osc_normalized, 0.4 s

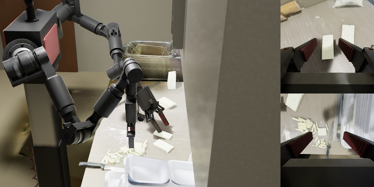R 441 -431 143, 1 2 -100, 1 -100 -2, 86. L 578 -173 46, 54 -30 -78, -50 -87 -1, 64. Camera 537 -1775 1111, -4 88 -48, 100 5 0

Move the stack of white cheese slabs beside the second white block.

[0.000, 0.000, 0.000, 0.000, 0.000, 0.000, -1.00, 0.014, 0.022, 0.002, 0.000, 0.003, -0.001, -0.53]
